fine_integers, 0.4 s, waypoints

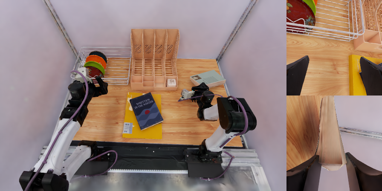R 414 -353 92, 96 1 -28, 28 0 96, 41. L 324 274 236, 95 -7 -30, 0 -97 23, 84. Camera -108 14 855, 51 2 -86, 1 -100 -1
41423,-35288,9173,14054,14182,10661,4113,32397,27366,23647,23841,2090,17334,8440

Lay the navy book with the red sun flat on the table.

41459,-35541,7082,13332,14507,10324,0,32402,27364,23667,23835,2086,17342,8440
